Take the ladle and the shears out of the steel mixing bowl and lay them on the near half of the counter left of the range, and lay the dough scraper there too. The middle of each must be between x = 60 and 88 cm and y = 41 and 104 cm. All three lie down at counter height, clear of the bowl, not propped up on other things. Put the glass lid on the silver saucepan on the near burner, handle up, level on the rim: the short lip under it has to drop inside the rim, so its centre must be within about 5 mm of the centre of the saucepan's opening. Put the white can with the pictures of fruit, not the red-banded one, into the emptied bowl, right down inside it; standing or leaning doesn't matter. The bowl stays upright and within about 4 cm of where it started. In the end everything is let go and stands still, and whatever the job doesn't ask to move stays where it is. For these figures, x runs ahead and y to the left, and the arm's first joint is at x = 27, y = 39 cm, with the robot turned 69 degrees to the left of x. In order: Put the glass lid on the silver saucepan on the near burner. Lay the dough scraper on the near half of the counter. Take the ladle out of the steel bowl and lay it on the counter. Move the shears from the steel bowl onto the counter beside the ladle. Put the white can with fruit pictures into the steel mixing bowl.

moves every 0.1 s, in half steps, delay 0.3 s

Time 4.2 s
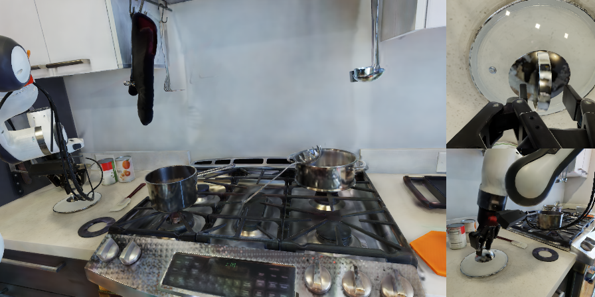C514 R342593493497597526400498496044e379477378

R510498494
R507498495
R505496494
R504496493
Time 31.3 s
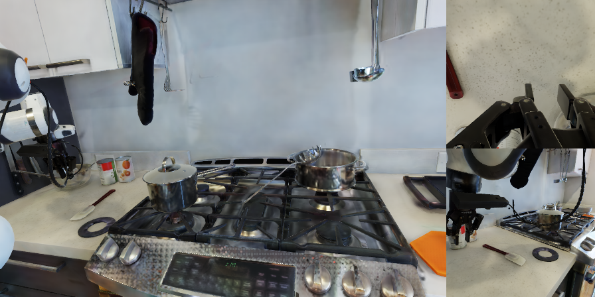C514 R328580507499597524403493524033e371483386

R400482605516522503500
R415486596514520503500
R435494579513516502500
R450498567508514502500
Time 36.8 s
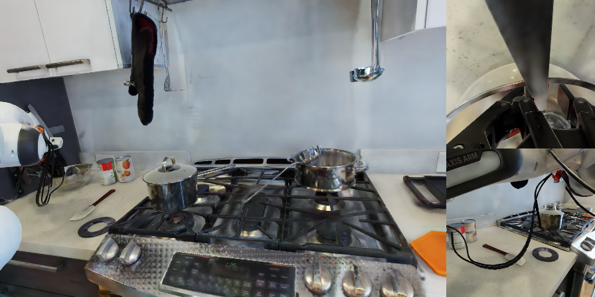C514 R297596541500593536409485539033e351524411

R504486506
R504492502
hold
R502502496
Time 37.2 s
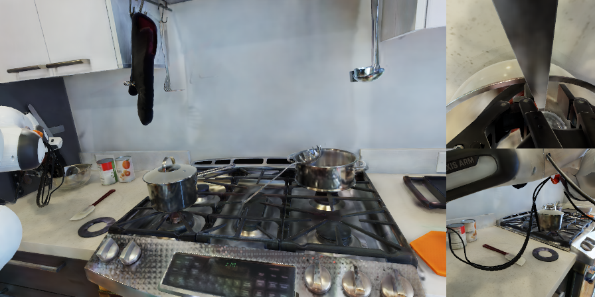C514 R296595542500593537409484539033e350527411

R502502496
R502502496
R502502496
R502502496
R502502496
R502502496
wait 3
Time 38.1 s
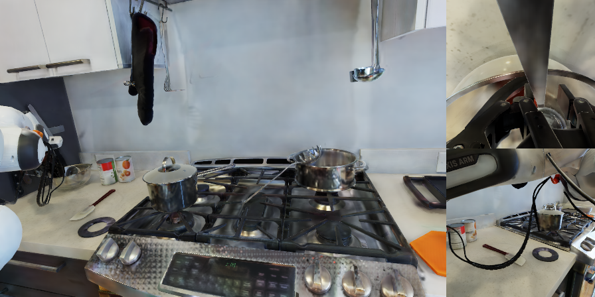C514 R296594543500593537409484539033e350527411

hold
R500496500
R500496500
R498496499
R498496499502500501467
R498498499500500500467
R498498499502500501470
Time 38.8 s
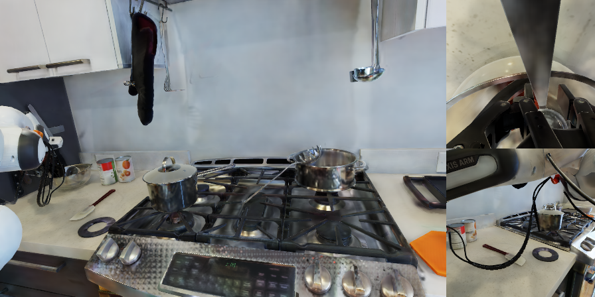C514 R297595543500593537409484539033e350526411

R498500499502500501480
R500502500500500500488
R500502500500500500488
R499500502500500500488
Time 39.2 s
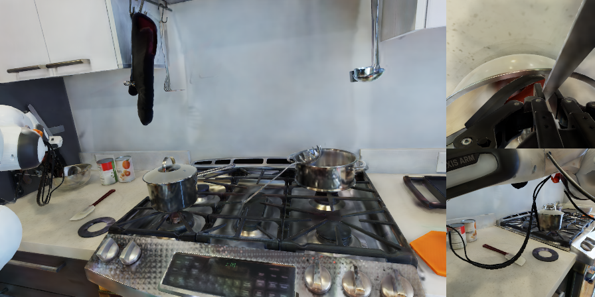C514 R296594542500593537409484539012e350526411

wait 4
R504480497504504497490
R508460493508510497490
R521422479515520492490
R533388465520528486490
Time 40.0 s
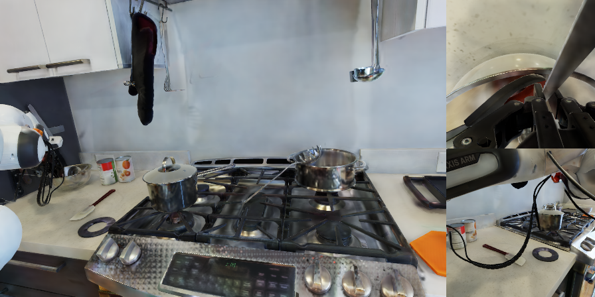C514 R297594542500593537409485538012e351525411

R559390424519540478490
R580402390517550475490
R598442359512554475490
R612472339508558475490
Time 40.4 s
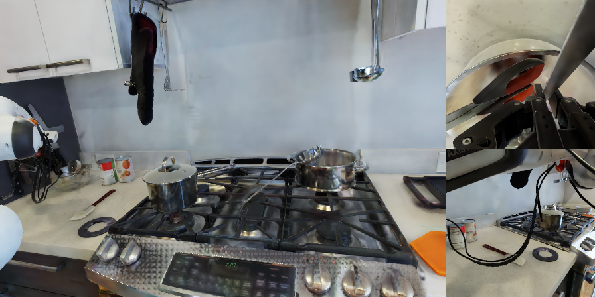C514 R299585541507590544412485545012e351516407

R619496329508558475490
R620508327511558474490
R615518329512554475490
R608524334515552474490
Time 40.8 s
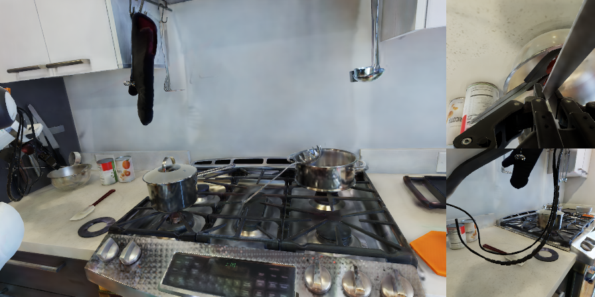C514 R309576526529584546424492564012e350498395

R590544353515544478490
R574562371515538483490
R548574406512526488490
R533578434508516493490
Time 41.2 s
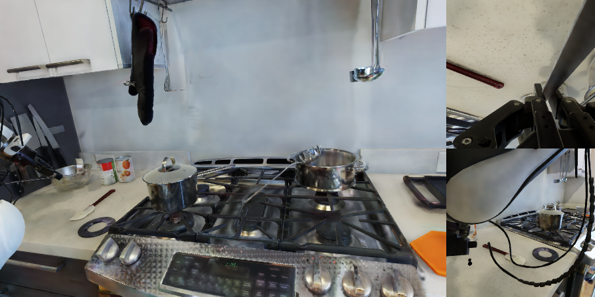C514 R325581503552576539443497582012e351487384

R517564461506510496490
R504554482505504498490
R496540498506502501490
R493534505505500503490
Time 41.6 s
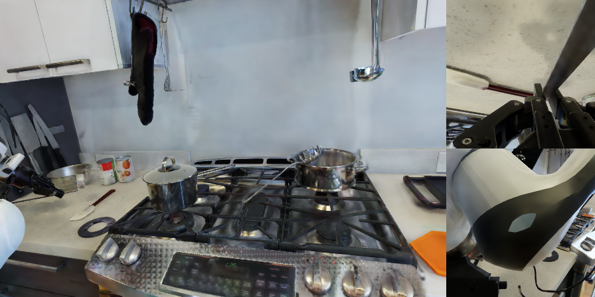C514 R333593487562571534454498589012e350484380

R491524509
R490516511
R489508513
R490504515
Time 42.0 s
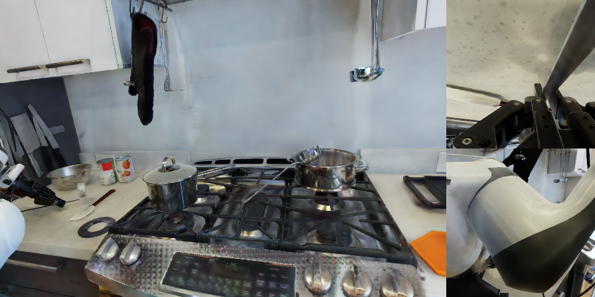C514 R334600484563570534455498589012e350485381

R490500515
R490500515
R490500515
R490500515
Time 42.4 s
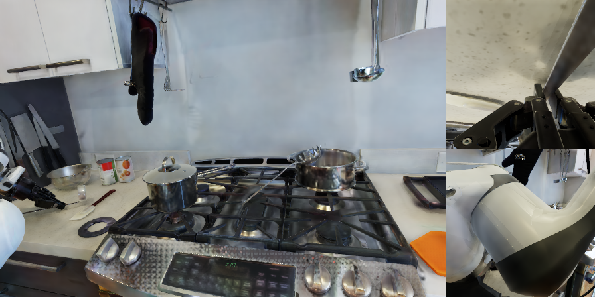C514 R334602483563570534455497589012e349486381

R491500513
R492500512
R495498511
R496498509
R499500506
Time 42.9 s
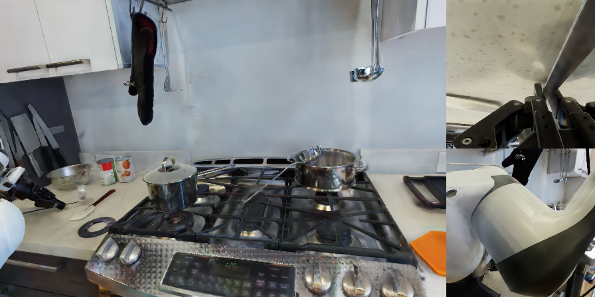C514 R333602484562570535455496589012e349486381

R498500504
hold
hold
hold
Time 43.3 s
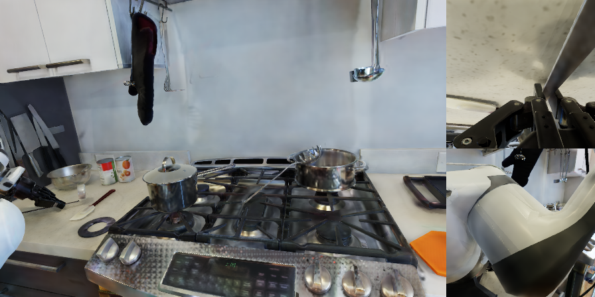C514 R333602485562570535455495589012e348486381

hold
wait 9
R502498496498502499539
R502498496498502499539
R502498496500502500537
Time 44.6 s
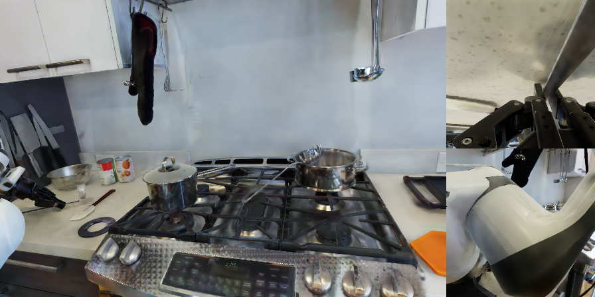C514 R333602485562570535455495589012e348486382

R499498497500500500529
R496480498500504509520
R494462499502508519512
R490434515502514537500
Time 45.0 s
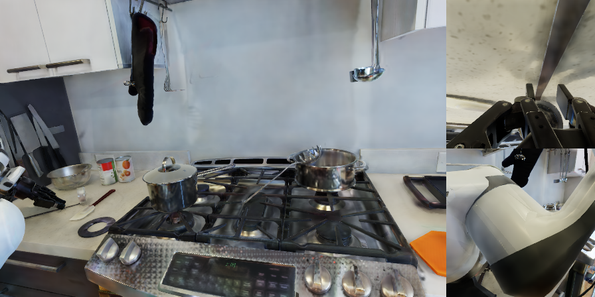C514 R333602485562570535455495589035e348486381

R490412533503518553500
R496406576505520567500
R502406610506520574500
R501418634508520575500
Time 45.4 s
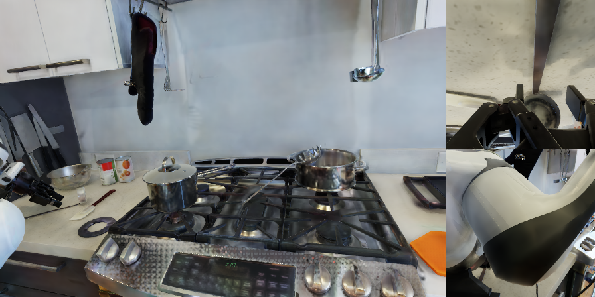C514 R331597486558575533461490592051e351484380

R495432647508522575500
R478450654508522575500
R466466661510522574500
R458482662510522570500
